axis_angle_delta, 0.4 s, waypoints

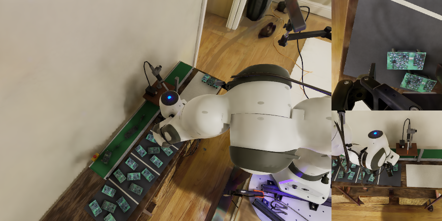R 526 17 54, 3 -16 -99, 97 24 -1, 88. Camera 311 430 993, 27 -43 -86, -85 -53 0

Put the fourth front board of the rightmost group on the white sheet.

position: 0.7 -0.3 -2.3; rotation: -0.66 -0.71 0.25 0.7
